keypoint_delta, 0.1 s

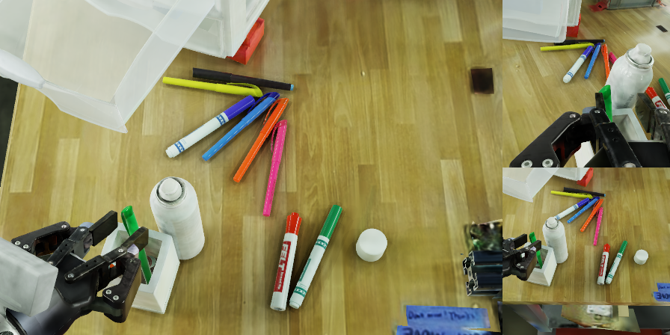R -132 669 238, 51 45 73, 85 -18 -49, 31. Camera 810, 0 91 42, 100 0 0

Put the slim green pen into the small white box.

R499489499503498497495500502
